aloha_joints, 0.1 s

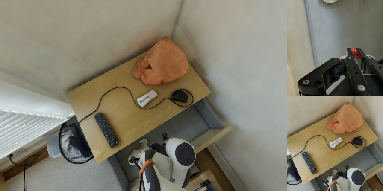R joints -5 20 -11 -153 37 173 40, 357 -158 -40, 0 0 -100, 100 -1 0, 14. Camera 490 -70 750, 24 -13 -96, -47 -88 0
[-0.085, 0.358, -0.188, -2.667, 0.641, 3.014, 0.693, 0.15]

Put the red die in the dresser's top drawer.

[-0.279, 0.579, -0.035, -2.508, 0.691, 3.088, 0.532, 0.00]
